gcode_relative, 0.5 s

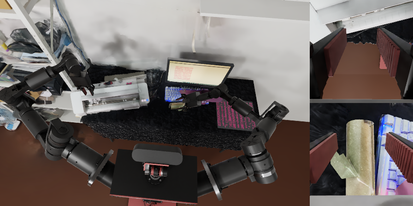R 512 -128 81, 17 54 -82, 93 18 31, 63. L 442 483 261, 0 0 -100, -1 -100 0, 40. Camera -160 6 1352, 46 3 -89, 9 -100 2

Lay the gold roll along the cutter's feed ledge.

T1 G91 G1 X0.2 Y1.7 Z-4.4 A0.0 B0.0 C0.0 S63.9
T2 G91 G1 X0.0 Y0.0 Z0.0 A0.0 B0.0 C0.0 S40.4
